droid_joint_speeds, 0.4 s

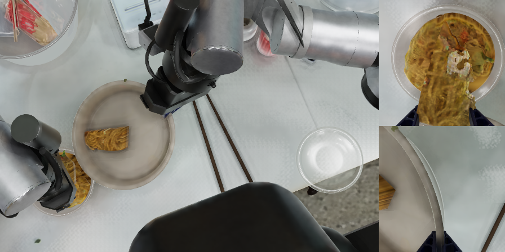R joints -65 -47 50 -103 -86 82 -36, 333 -42 128, -5 36 -93, 16 -92 -36, 7. L joints -59 64 -52 -124 78 90 -81, 295 163 118, 0 -1 -100, 99 15 0, 45. Camera 137 -8 1063, 17 -6 -98, -36 -93 0

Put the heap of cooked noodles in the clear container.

[0.00, 0.00, 0.00, 0.00, 0.00, 0.00, 0.00, 1.00, 0.15, -0.11, -0.16, 0.12, -0.26, -0.15, 0.06, 0.59]
